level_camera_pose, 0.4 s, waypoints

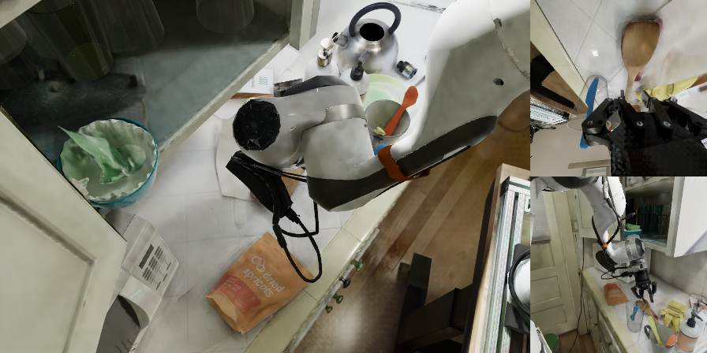R 79 776 436, 27 89 36, -69 -8 72, 44. Camera 870, 0 89 45, 100 0 0
R520694359527589536431492572044

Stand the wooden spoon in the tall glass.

R518700361523590536432488572044
